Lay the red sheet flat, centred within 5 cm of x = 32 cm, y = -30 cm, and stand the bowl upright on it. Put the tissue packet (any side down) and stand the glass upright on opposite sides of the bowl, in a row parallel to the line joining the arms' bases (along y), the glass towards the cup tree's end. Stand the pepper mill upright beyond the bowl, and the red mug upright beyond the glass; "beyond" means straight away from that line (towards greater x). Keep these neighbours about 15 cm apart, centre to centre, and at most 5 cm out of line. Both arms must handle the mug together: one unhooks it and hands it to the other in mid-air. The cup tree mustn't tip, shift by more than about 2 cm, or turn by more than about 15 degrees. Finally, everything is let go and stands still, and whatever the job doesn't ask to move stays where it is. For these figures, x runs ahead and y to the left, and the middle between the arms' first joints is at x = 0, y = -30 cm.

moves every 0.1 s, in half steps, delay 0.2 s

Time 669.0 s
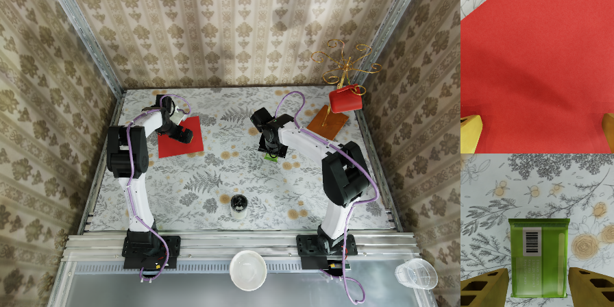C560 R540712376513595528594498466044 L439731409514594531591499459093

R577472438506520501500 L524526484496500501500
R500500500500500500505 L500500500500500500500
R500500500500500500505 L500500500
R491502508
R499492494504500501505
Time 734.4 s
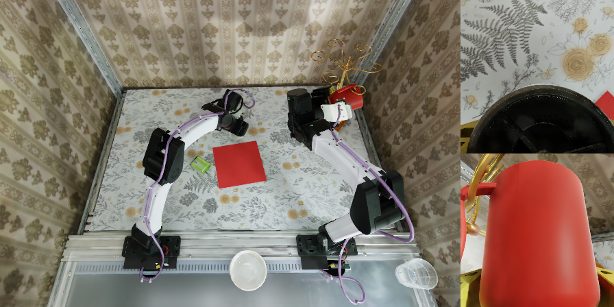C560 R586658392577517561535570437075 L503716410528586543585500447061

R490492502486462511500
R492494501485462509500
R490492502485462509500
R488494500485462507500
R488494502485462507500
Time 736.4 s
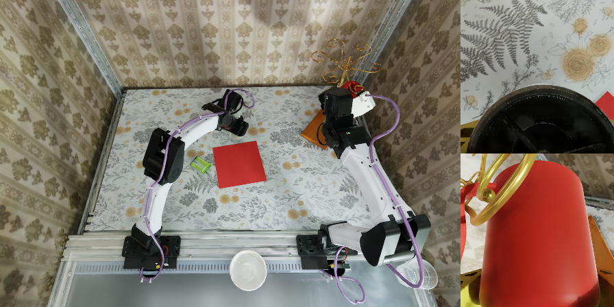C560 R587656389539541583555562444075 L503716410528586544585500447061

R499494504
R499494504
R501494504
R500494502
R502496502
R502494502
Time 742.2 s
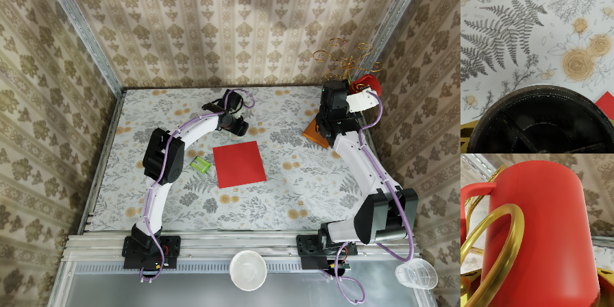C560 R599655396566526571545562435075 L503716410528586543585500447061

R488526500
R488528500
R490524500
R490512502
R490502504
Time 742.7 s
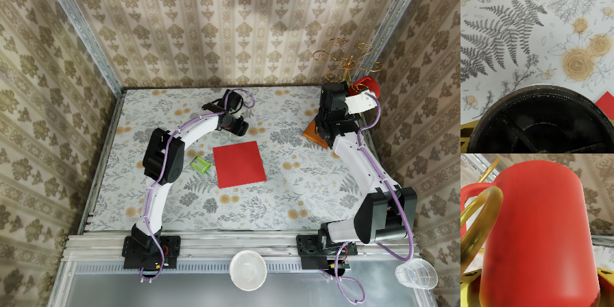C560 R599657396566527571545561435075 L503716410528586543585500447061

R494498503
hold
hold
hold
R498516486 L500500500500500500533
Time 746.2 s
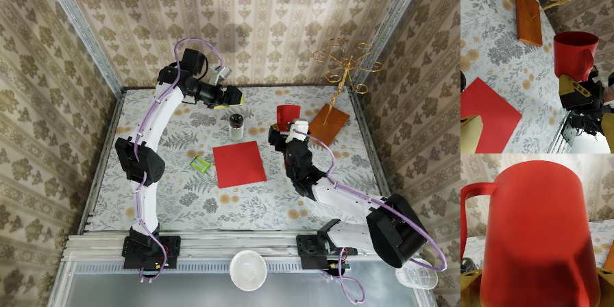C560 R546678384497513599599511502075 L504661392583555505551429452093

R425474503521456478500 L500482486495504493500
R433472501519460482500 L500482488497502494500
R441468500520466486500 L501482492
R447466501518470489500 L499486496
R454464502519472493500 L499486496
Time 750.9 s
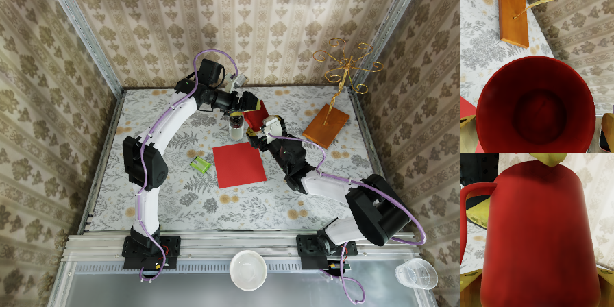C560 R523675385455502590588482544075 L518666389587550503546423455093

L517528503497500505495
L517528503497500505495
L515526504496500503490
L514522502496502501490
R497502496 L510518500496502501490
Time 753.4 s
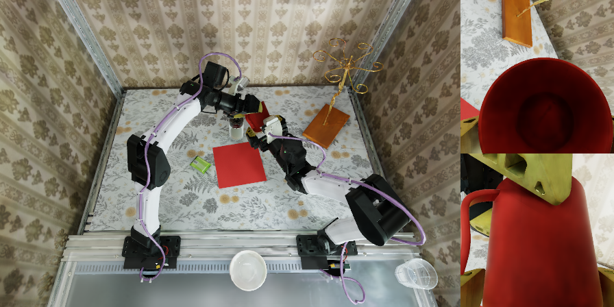C560 R523675386455502589588483545087 L521671389586552502547423457081

R507514503495504497500 L479476518508494497500
R507516503493504497500 L482478515508496497500
R507516503493504497500 L484478515508496497500
R507516503493504497500 L488478510506496497500
R519512480495504497500 L494478503506498497500
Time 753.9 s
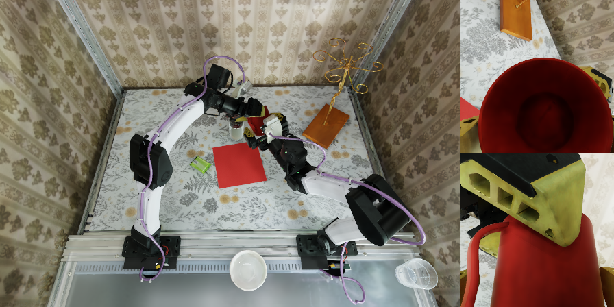C560 R522673385454500589587483545092 L522673388585552500547423458081

R527506457495504497500 L500478500506500497500
R536498439 L500480498506500497500
R538488437 L502480498506500497500
R534494448 L512496510519498503500
R529508456495502497500 L524518522530494507500
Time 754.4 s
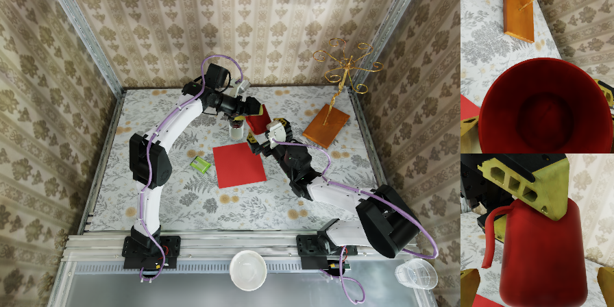C560 R525673379454501589587482546092 L521672389585552501548423458081

R522518466493502495500 L534544535541490515500
R520520472493502495500 L542566543547488522500
R518516475493502495500 L551572548551488528500
R518516475495502495500 L550572556554486531500
R518514475495502497500 L548584565551484536500
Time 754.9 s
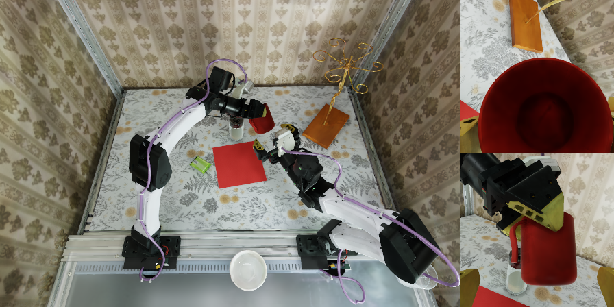C560 R530670371454500589587483545092 L524675392583555511552433446081

R518514475495502497500 L545602571548482540500
R516514477495504497500 L546622575542484545500
R516514477495504497500 L546622577541484550500
R513516483495502497500 L546606575541486550500
R511518492495502495500 L543596572541486550500
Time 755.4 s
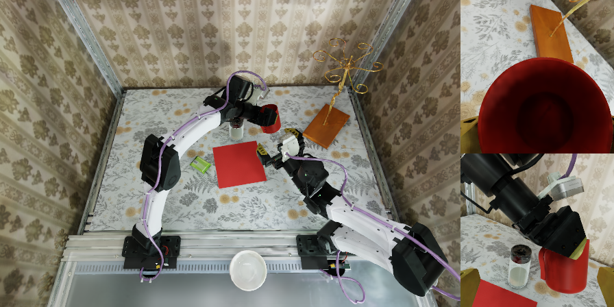C560 R532670366454500589587483545092 L533685399572563531563461433081

R508518497495502495500 L533600559533488547500
R506518499495502497500 L520616547522488547500
R506514499 L505624532511488539500
R508512499 L496624521505490532500
R506510499 L492610514502490524500
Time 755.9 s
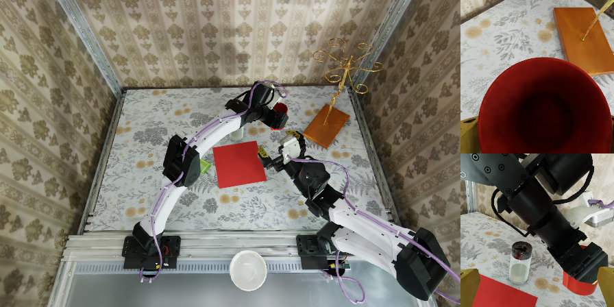C560 R533670364454501589587482546092 L543695409559566546569489428081

R506504499 L495602509501492520500
R504500501 L500600510503492516500
L503600508502494514500
L503600508500494512500
L503592508500494512500
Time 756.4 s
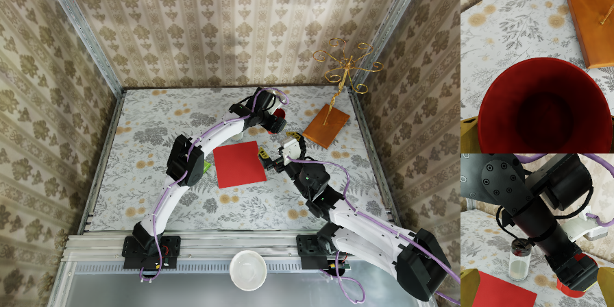C560 R533672364454502589587482545092 L542703410553570548570495429081

L505588507502494512500
L503590506502494512500
L501592504500492512500
L501592504500492512500
L503582506500492512500
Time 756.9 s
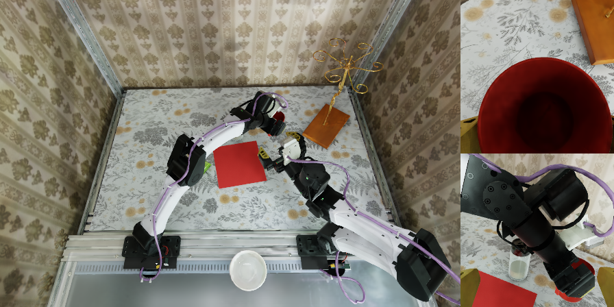C560 R533672364454502589587482545092 L542708410553569548570495429081

L503578506500494512500
L503576504500494512500
L503574504500494512500
L503570504500494512500
L502572502500494512500
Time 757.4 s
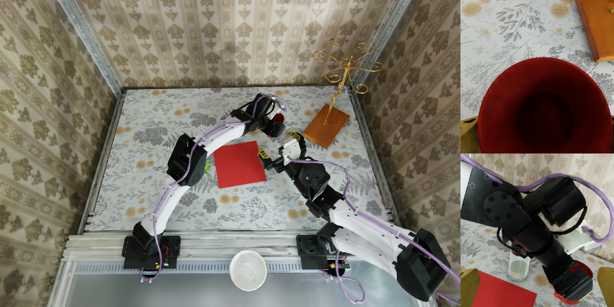C560 R533672364454502589587482545092 L542710410553570549570496429081

L500566500498494511500
L498546500497496509500
L494524501499496504500
L490524500497496505500
L489524498495498505500
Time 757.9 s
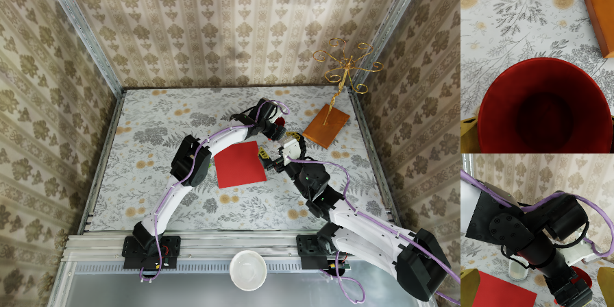C560 R533672364454502589587482545092 L543716411550570551572499430081

L491522495495498505500
L491522495495498505500
L491522495495498505500
L491522495495498505500
L491522493495500505500
L491520493495500505500
L491520493495500505500
L493520493495500505500
L493520493495500505500
L493520493495500505500
L493518493495500505500
L493518493495500505500
L493518495495500505500
L493516495494500503500
L495516495
L495514495
L495514495
L495514495
L495514495
L497516494
L495514495
L497514494
L497514494
R525506492493510497500 L497510496
R552510483487518496500 L498504498
R577514475483528495500 L498504498496500503514
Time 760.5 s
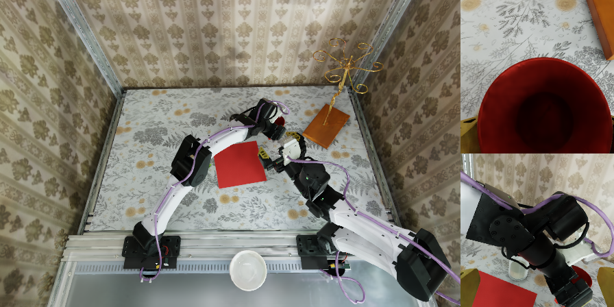C560 R534672364454502589587482545092 L543716412550569552572500431081

R587524473477532494500 L500504498496500503513
R591542474470534491500 L502496500498500500509
R593548476466536492500 L515440516510500488500
R597542475466538494500 L529382529521500478500
R597530473469538495500 L529370529521500478500
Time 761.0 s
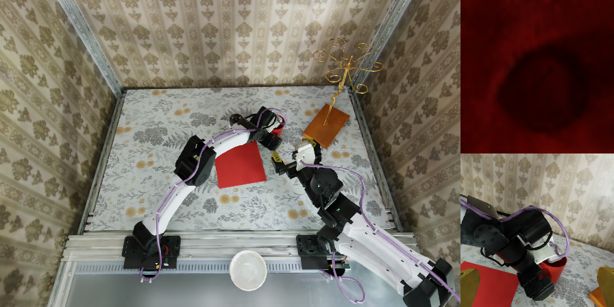C560 R547672358468509594593484533092 L539731407541581543572500431093

R593516472473536499500 L515352514521500478500
R563506479480526499500 L515352516520500476500
R536504486486516500500 L519354517522500476500
R517498493492508501500 L526354524524500474500
R511488496496506503500 L529358525524500474500
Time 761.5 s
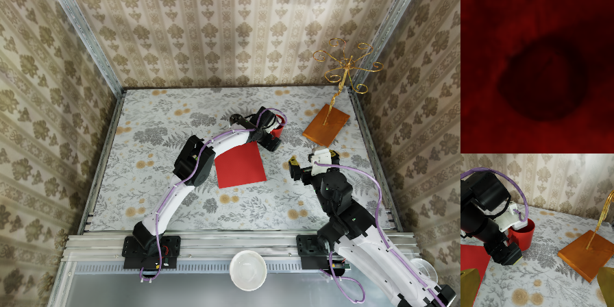C560 R562678354487523596597485517092 L537731405539582542572500431093

R510480496 L527360526524500476500
R508476499 L529360525524500474500
R529482491499512504500 L512344510524500476500
R536492488494514503500 L502354502521500478500
R555506480488520502500 L486370480515502483500
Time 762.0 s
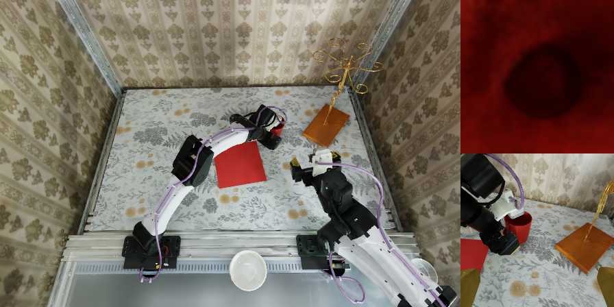C560 R563678353489527596598486515092 L537726406541580544572500431093

R563514475484522501500 L476396468510502486500
R555516476484518501500 L476430468505502491500
R554520472482518501500 L478444457503504491500
R558524470478518504500 L481448447502506489500
R563524465479520506500 L480458430498510490500
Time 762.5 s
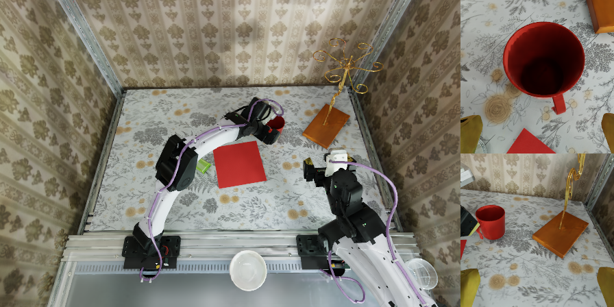C560 R575677350505532595599487499092 L532708401545575548572500431093

R561524463477518508500 L487454425498512486500
R547524466479510508500 L499456421497516482500
R537524469479506508500 L503464414495518483500
R530522473481500505500 L507470412493518483495
R525520477481498507500 L507472410493518483495
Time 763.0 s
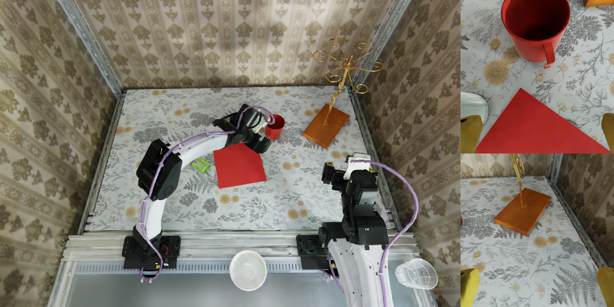C560 R593680343527543586596490474092 L523705387545578543571498430093

R525520477481498507500 L505472410491518483490
R525522481481496509500 L503472410491518483492
R528524477480498512500 L503472410491518483490
R532522472482500511500 L500476409491518485492
R531520468482500513500 L500478407490518488490
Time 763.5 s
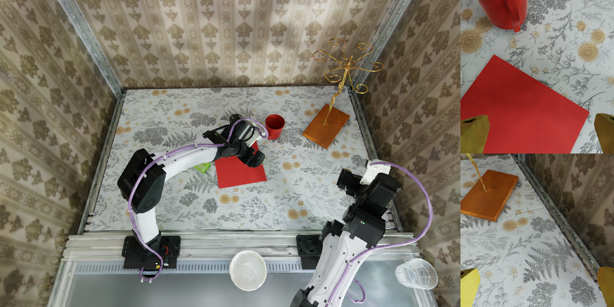C560 R606683335541553574590491457092 L519705371550579534566491425080

R533520466484502515500 L500480407490518488492
R532518462484504515500 L496482405488518490490
R529520458486504515500 L491488402486518492492
R526518453487506517500 L489492400484518493490
R526518449489508516500 L486496397483516495493
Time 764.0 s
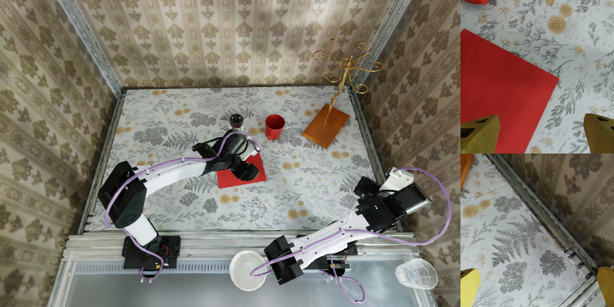C560 R619686324548566557580493441092 L515704355555579526560485421063

R521518448489510518500 L482498396483516497493
R519520446491510518500 L482498396482516499500
R514520441493512519500 L480498396482516499495
R511518437493514519500 L478502396482516501500
R507518438493514519500 L476504395482516501500
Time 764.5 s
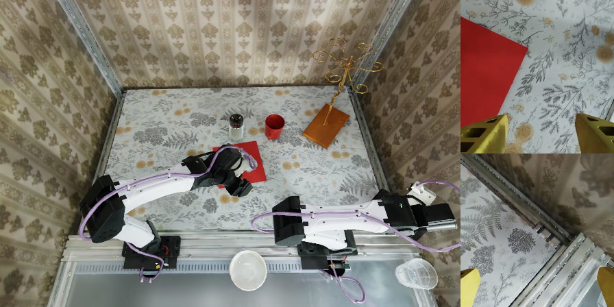C560 R628690309551576540567494426092 L511703338557580518554480418051

R506518438495514519500 L474504397482516503500
R503520433494516521500 L474504397482514503500
R502522429494518521500 L472504397481514505500
R500522427494520523500 L470508398481512505500
R498522427496520523500 L468508400483512507500
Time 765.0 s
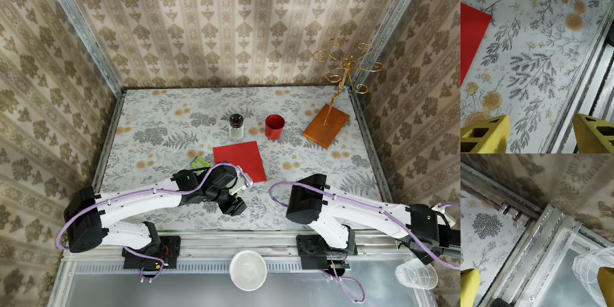C560 R632692292548584525551496414092 L506703320557582508547475415049

R495520426496522523500 L467510402483510507500
R495520426496522523500 L466508407485510509500
R492516455499512518500 L473508438489504508500
R493516461501510516500 L472508446492504510500
R494516465501510516500 L473510452492502510500
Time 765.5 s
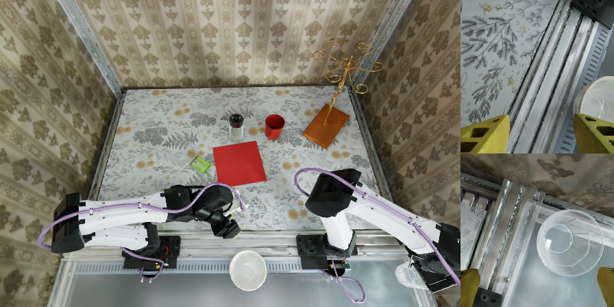C560 R634695275541591512533498405092 L502703302556583496540469414049

R495516460503512516500 L472510446493504509500
R496514474502506512500 L477510461495502507500
R494510491503502508500 L480508469497500507500
R494506503505498505500 L481508475497500507500
R497506507507496503500 L483508472497502507500
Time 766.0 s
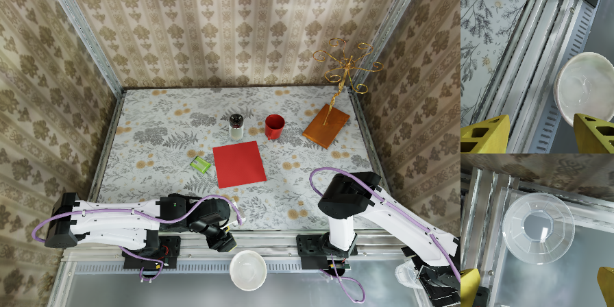C560 R634697266535594506524497403092 L499704292554584491538466414049

R497506509507496503500 L484506476497502507500
R497508509507496503500 L484508478499502506500
R498508511507496503500 L484506480
R498506511507496503500 L484506480
R498504511505496503500 L485506482499502504500
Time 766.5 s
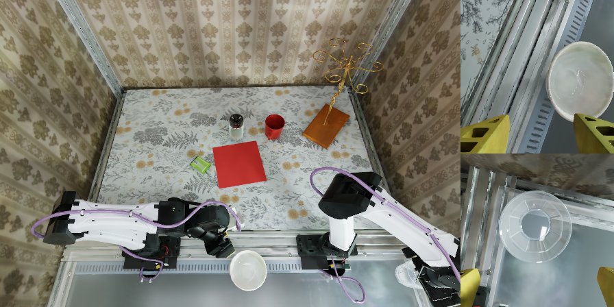C560 R634697266534594505523497403092 L497704288552585489537466414049

R497502509504496501500 L486506488
R499500508 L488506492
R499500508 L489506494
R499500506 L491506493
R499500504 L491506495
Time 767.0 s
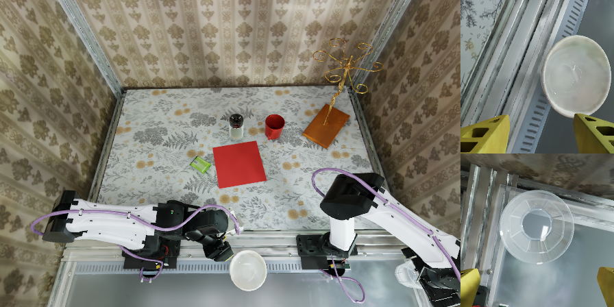C560 R634698266533594506524498403092 L496704286552585488537465414049

L491506495
L491504497
L493502497
hold
hold
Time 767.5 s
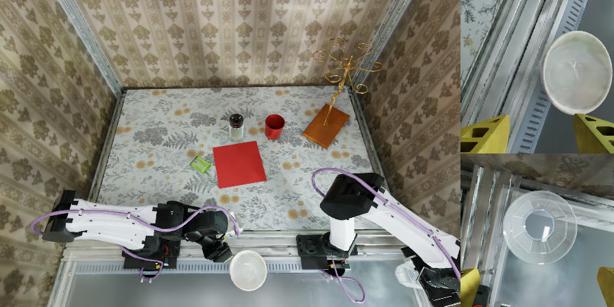C560 R633698267533594508525499403092 L495705285551585488537466414049

hold
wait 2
R512524500 L519518495
R524548500 L538538487
R527566501 L550552485
R529576503 L557554490
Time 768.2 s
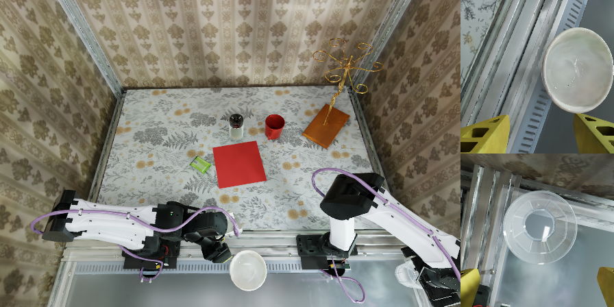C560 R634698267533594508525499403092 L495706285549586488537466413049

R524552498 L550526495500496490500
R523542494497506496500 L548514498500498488500
R521540494497506496500 L546512496500498488500
R518546497 L542520497500498490500
R514548500 L538526495499498492500
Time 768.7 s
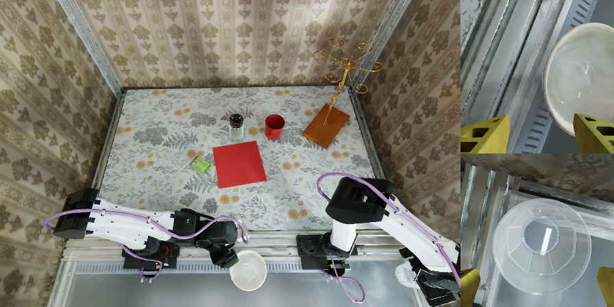C560 R637707267533594509526501404092 L500715283547588488538468413049

R516542499 L536522496499500492500
R514538500 L536516498499500492500
R512534500 L532512497501500492500
R510534500 L530512497499500492500
R508534501 L528514497499500494500
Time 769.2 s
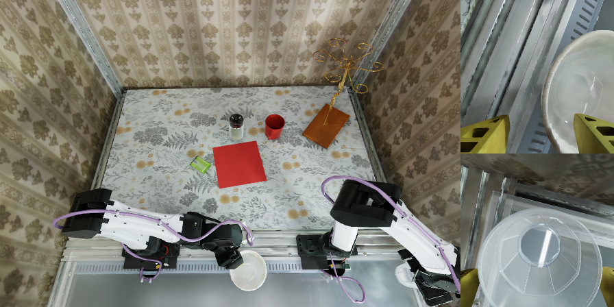C560 R640713268533594510526501403092 L503720283547587488539467414049

R506536501 L526516498
R504532499 L524514498
R502526500 L522508498499500494500
R502522498 L518504497
R500520500 L516502497
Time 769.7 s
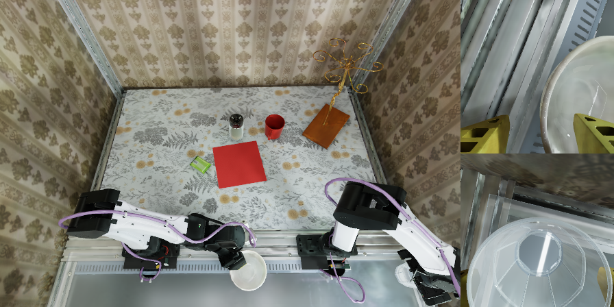C560 R641715268534594510526501403092 L506722282548587488538467414049

R498520500 L514504498
R496520501 L514502498
R496518499 L512502498
R497510496 L508502499
R501504496 L506500499
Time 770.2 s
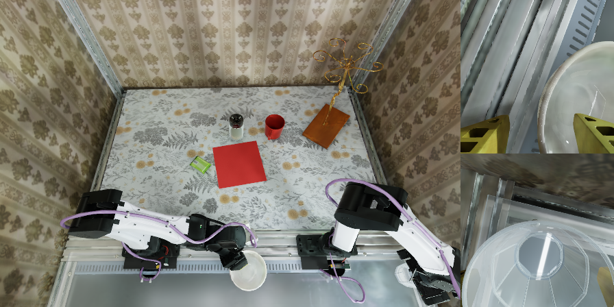C560 R641717268534594510525501403092 L507723282549586488538466414049

hold
hold
hold
hold
hold
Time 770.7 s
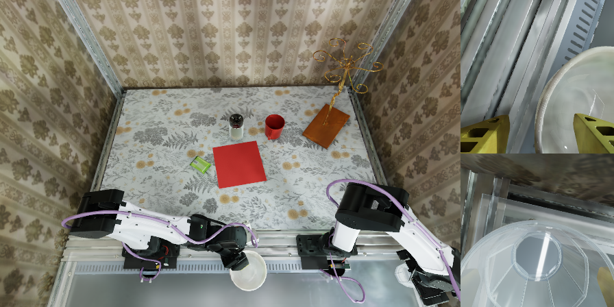C560 R641718268533594508524500403092 L508723282550586488537466414049

R498500502500498500495 L498500500500500500495
R498500502500498500495 L498500500500500500495
R498500502500500502490 L498500500500500500490
R498500500500500502490 L498500500500500500490
R498500500500500500490 L498500500500500500490
R498500498500500500490 L498500500500500500490
R498500500500500500495 L500500500500500500490
